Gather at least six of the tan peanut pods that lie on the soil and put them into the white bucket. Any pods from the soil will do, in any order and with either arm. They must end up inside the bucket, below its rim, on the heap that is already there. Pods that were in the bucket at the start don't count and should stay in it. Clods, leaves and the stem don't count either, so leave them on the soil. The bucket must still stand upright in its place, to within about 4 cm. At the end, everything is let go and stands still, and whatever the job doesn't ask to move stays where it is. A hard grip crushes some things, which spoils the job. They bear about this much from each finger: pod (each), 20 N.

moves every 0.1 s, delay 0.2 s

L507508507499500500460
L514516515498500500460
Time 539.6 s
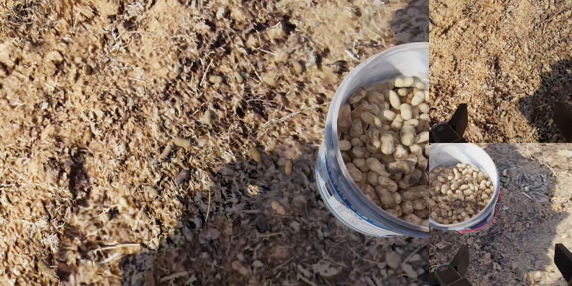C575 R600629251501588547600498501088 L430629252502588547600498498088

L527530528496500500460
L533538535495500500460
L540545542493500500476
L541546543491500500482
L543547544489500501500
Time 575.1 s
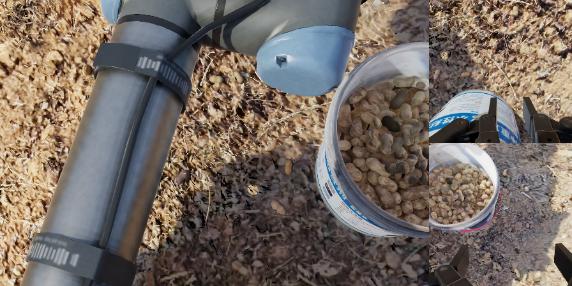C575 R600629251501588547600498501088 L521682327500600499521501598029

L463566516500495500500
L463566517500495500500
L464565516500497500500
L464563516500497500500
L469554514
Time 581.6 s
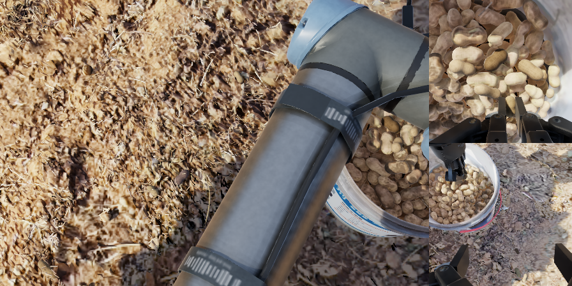C575 R600629251501588547600498501088 L568688307500600500508500600012

L501502499
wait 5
L500499501500500500517
L499498501500500500517
L493486504500500500517
L487476506
L476456513500502499500
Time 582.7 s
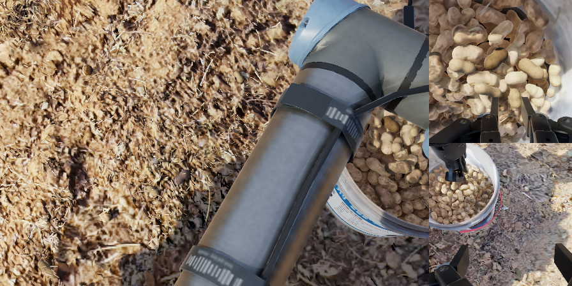C575 R600629251501588547600498501088 L568688307500600499508501600029

L469445517501504499500
L457441524501509500500
L450446526501512500500
L444469529500518500500
L442489530500521500500
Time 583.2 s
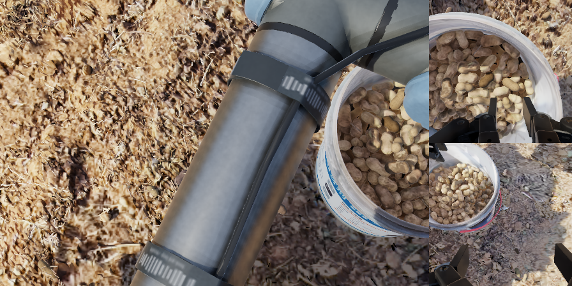C575 R600629251501588547600498501088 L553666316500600499518501598029

L445521529500525500500
L447539527501526500500
L454556523500527500500
L459561521500527500500
L464566519500527500500
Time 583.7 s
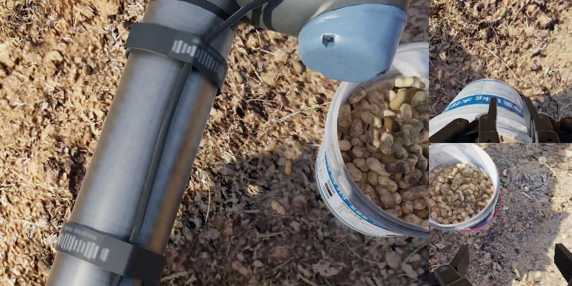C575 R600629251501588547600498501088 L531673327500600499550501587029

L466570517500526500500
L468570516500523500500
L469571516500521500500
L470570515500516500500
L471570514500512500500
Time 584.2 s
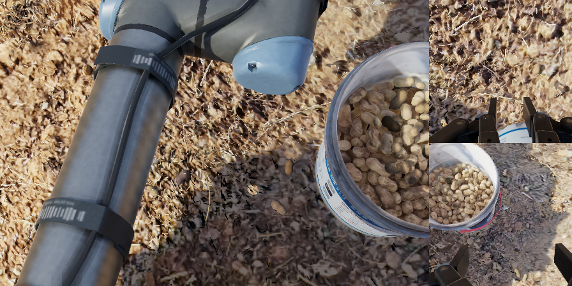C575 R600629251501588547600498501088 L515704336500600499580500560029

L474560512500506500500
L477551511500503500500
L484535508
L488526506
L494513503
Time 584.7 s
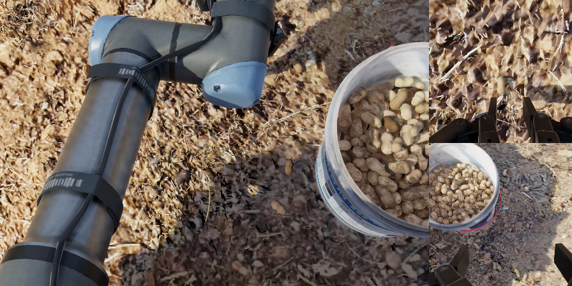C575 R600629251501588547600498501088 L504731342500600499588500548029

L496506501
hold
hold
hold
hold
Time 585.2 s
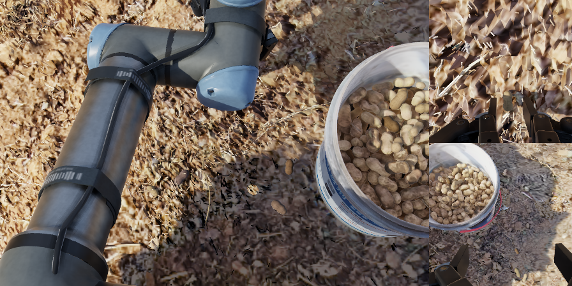C575 R600629251501588547600498501088 L502736343500600499588500548029

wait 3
L500502500500499500500
L499506499500498500500
L499507499
L499508499500498500500
L500506499
L500505499
L500504499500500500482
L500503500500500500482
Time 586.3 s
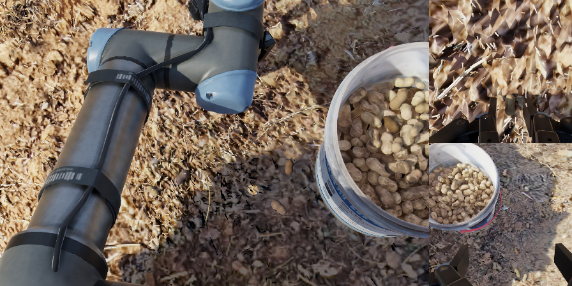C575 R600629251501588547600498501088 L501738342500600500586500550029

L500503500500500500482
L500502500
L500494500
L500485500
L500474500
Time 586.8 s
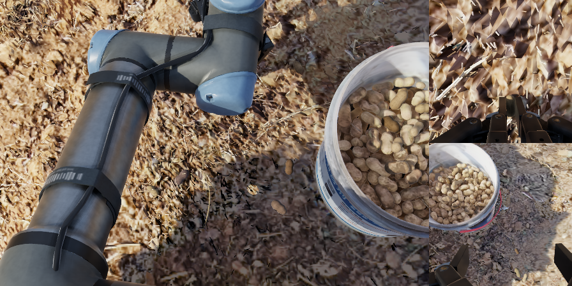C575 R600629251501588547600498501088 L501739342500600500586500550011

L500469501
L500478501
L500490501
L500498500
hold
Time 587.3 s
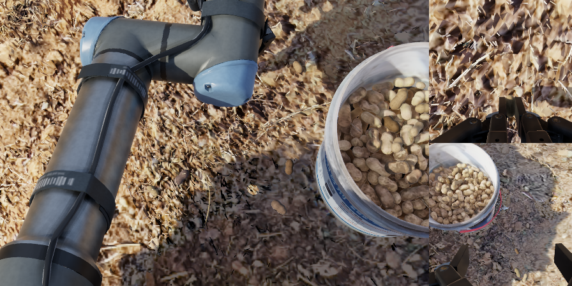C575 R600629251501588547600498501088 L501730342500600500586500550011

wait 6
L504488497
L508476495
L517455490
L522443488
L527432484
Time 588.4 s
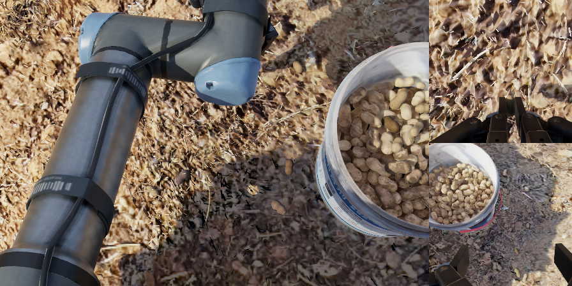C575 R600629251501588547600498501088 L503724341500600500586500550011

L527431484
L530431482
L531432482
L534434479
L536434479
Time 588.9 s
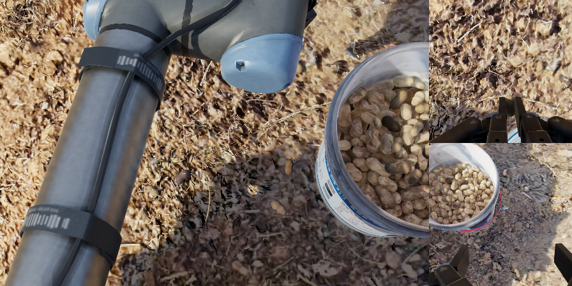C575 R600629251501588547600498501088 L514694334500600500586500550011

L542441474
L547445472
L555464466
L559477464
L561506462
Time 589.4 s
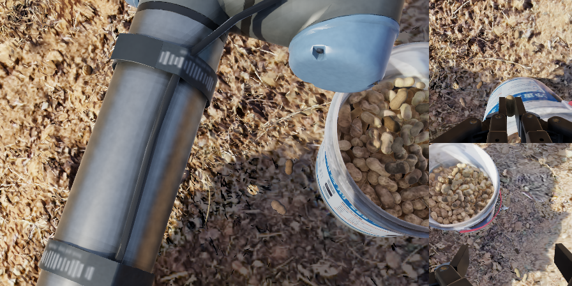C575 R600629251501588547600498501088 L533667322500600500586500550011

L559522464
L553541468
L547547471
L537548477
L530543481
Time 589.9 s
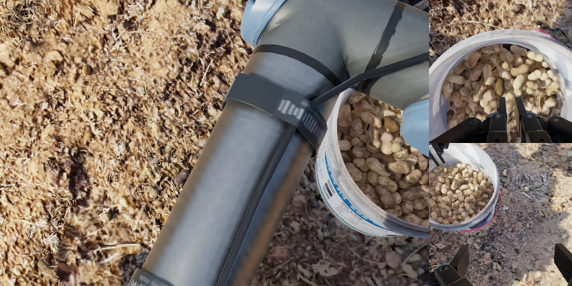C575 R600629251501588547600498501088 L559673306501600500586499550011

L520531488
L515525491
L507513495
L503507497
L500503499
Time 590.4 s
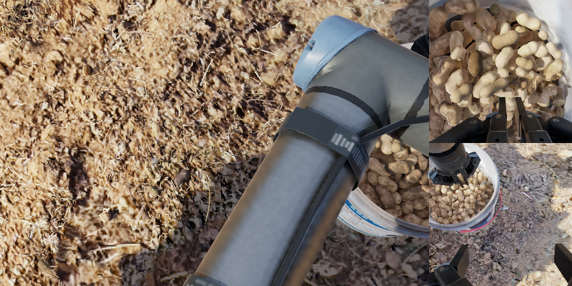C575 R600629251501588547600498501088 L570688300500600500586499550011

hold
hold
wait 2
L495490506503501502511
L489479512506502504511
L477478526512504507511
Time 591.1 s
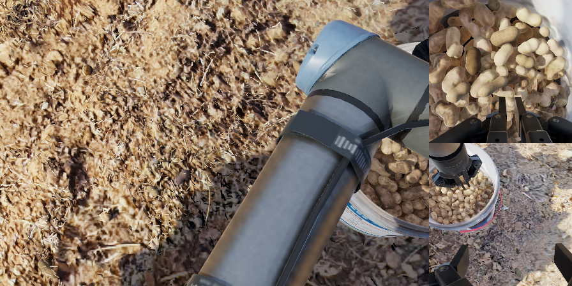C575 R600629251501588547600498501088 L570689299500600500586500550011

L470485534516505508500
L466500538517505509500
L468509536516504508500
L478515525510502505500
L487514516505501502500
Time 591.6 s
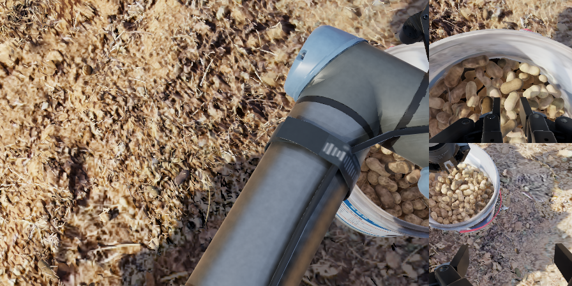C575 R600629251501588547600498501088 L559684312489597521589500545022

L496508507
L497505503
hold
hold
L500498501
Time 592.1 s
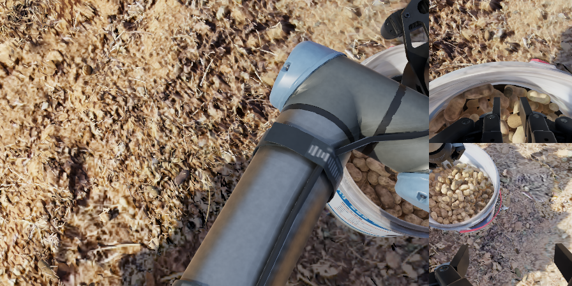C575 R600629251501588547600498501088 L555689317487595527590500543022

L500498501
hold
hold
hold
L499501501
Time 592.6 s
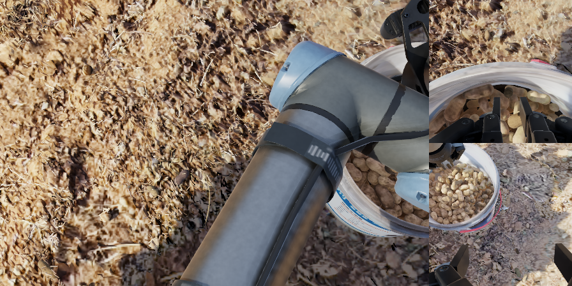C575 R600629251501588547600498501088 L554689318487595527590500543022

hold
L499502501
L500504500
L500504501
L500504501
L499505501
L500504501
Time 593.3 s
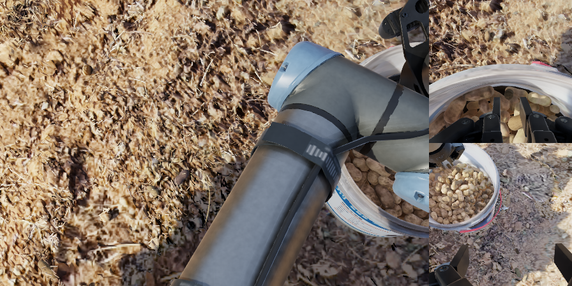C575 R600629251501588547600498501088 L554689318487595527590500543022

L499505501
L500505501
L500505501
L500505500
L500505500
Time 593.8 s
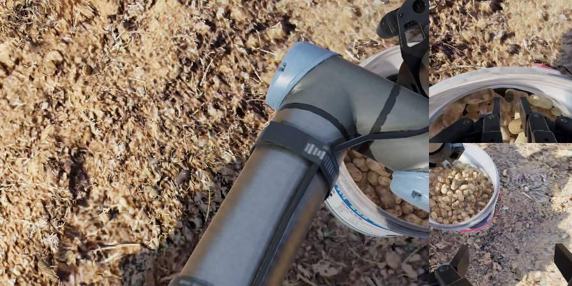C575 R600629251501588547600498501088 L554690319487595528590500543022

L499505501
L499505501
L500505500
L500505500
L500505500
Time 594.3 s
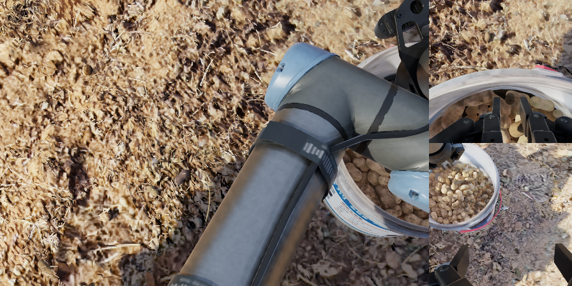C575 R600629251501588547600498501088 L554691319487595528590500543022

L500505500
L500505501
L500505501
L500505501
L500505501
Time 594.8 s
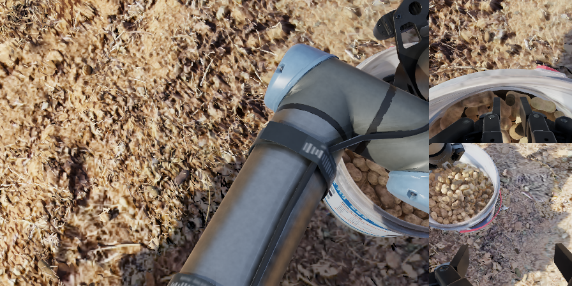C575 R600629251501588547600498501088 L553692319487595528590500543022

L500505500
L500504500
L501503499
L501503500
L501503500
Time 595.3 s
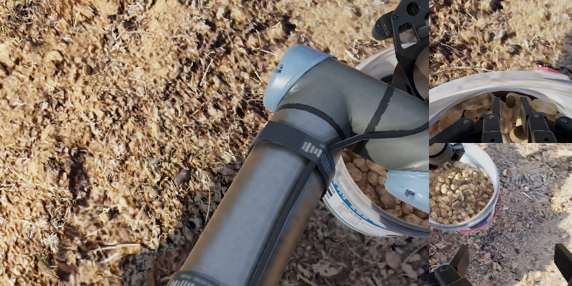C575 R600629251501588547600498501088 L553693319487595528590500543022

L501502500
hold
L500501500500500500488
L500501499500500501488
L500501499500500500488
hold
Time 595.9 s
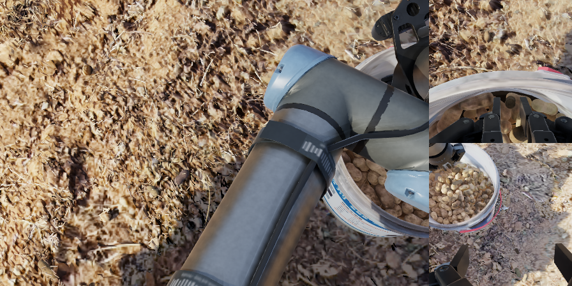C575 R600629251501588547600498501088 L553694320487595527590500543017

L501496499
L501492497
L502484495
L503478494
L503482496
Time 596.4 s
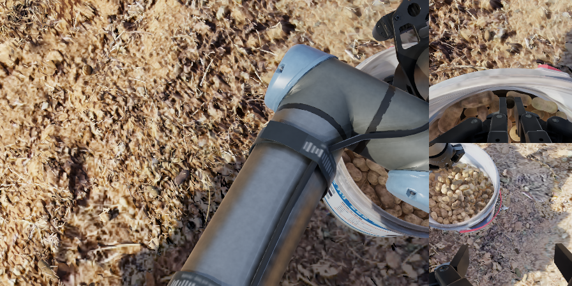C575 R600629251501588547600498501088 L554692319487595527590500543010

L501491498
L500497500
L500497500
L500498500
L500498500
L500498500
hold
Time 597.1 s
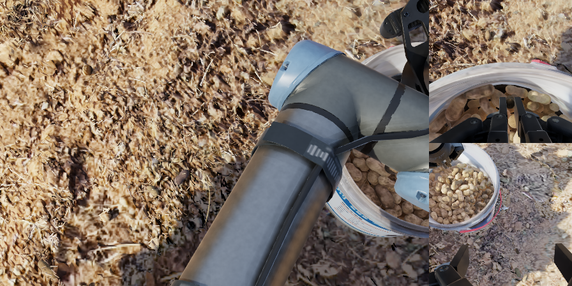C575 R600629251501588547600498501088 L554688317487595527590500543010

hold
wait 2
L496500490494500497500
L491501480488500494500
L490505479485500493500
L492509484486500494500
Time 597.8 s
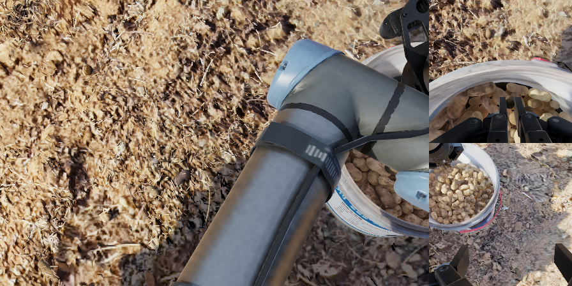C575 R600629251501588547600498501088 L554688315489597524590500543010

L496507493492500497500
L498505497496500498500
L500503501
L500503501
L499502501
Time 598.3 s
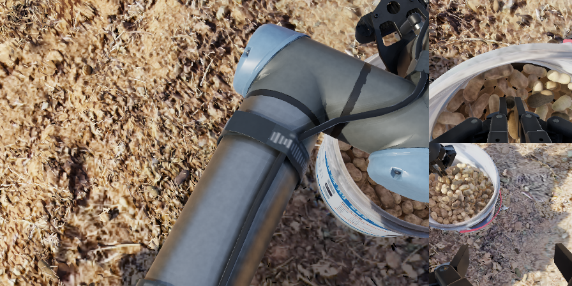C575 R600629251501588547600498501088 L551689310495599509590500543010

L499502501
hold
hold
hold
hold
hold
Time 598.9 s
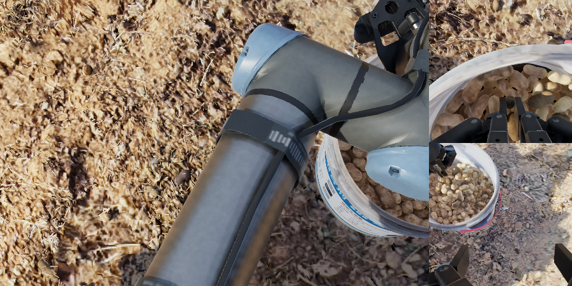C575 R600629251501588547600498501088 L551690310495599509590500543010

L500499500500500500519
L500498500500500500519
L500488499500500500519
L500479497499500500505
L500459494498500499500
L500447492497500498500
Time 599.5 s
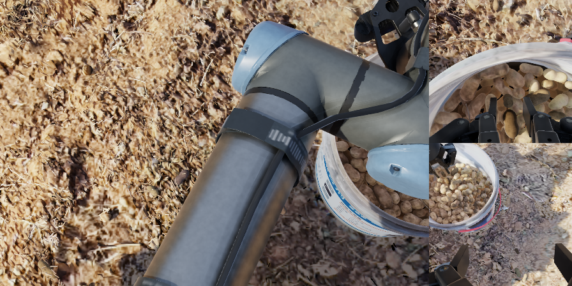C575 R600629251501588547600498501088 L551688310495600509590500543029

L496438487496500498540
L493438484496500498540
L489446481496500498540
L487455481497500498540
L488469483498500499531
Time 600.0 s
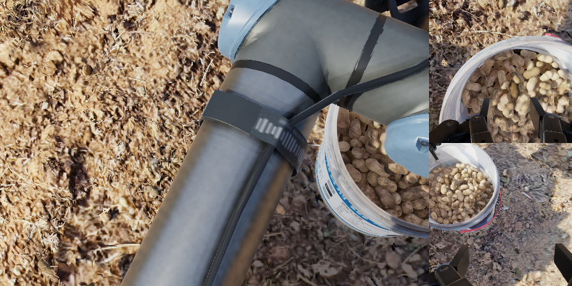C575 R600629251501588547600498501088 L550664305498600503590501543050

L489476485499500499518
L494488491499500499505
L497494495
hold
hold
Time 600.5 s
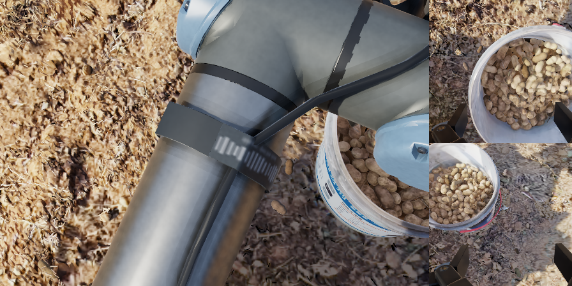C575 R600629251501588547600498501088 L545653299500600500590500543088

hold
hold
hold
hold
hold
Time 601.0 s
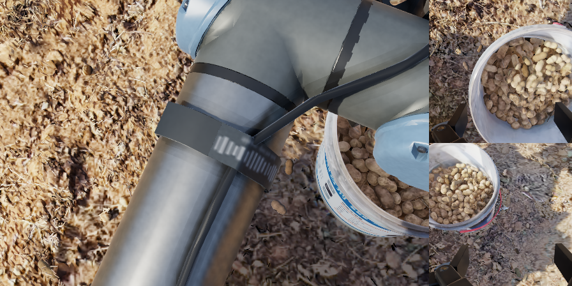C575 R600629251501588547600498501088 L545653299500600500590500543088

hold
hold
hold
hold
hold
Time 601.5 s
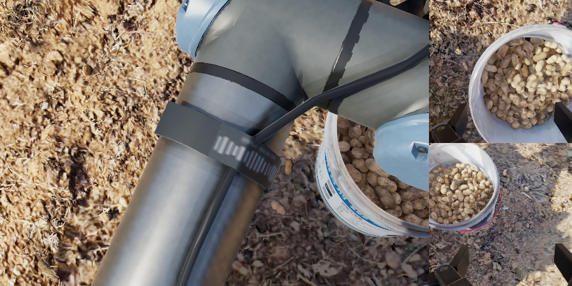C575 R600629251501588547600498501088 L545653299500600500590500543088

hold
